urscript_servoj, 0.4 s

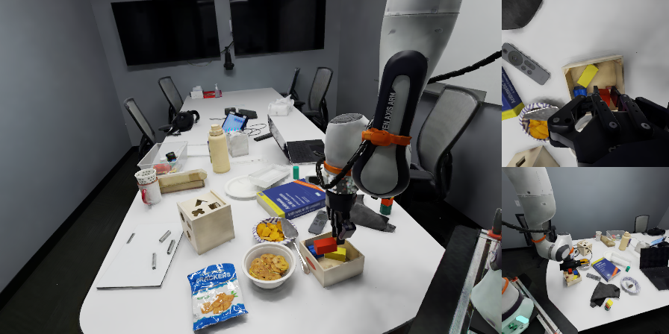R joints -5 13 -1 -161 -20 176 -39, 360 -13 109, 1 -4 -100, -79 62 -3, 28. Camera 91 546 618, 66 -62 -42, -71 -70 -9
servoj([-0.0834, 0.2327, -0.0112, -2.8111, -0.3463, 3.0670, -0.6722])
rq_move(173)

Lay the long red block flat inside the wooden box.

servoj([-0.0426, 0.3384, -0.0780, -2.7749, -0.4172, 3.1574, -0.7265])
rq_move(254)
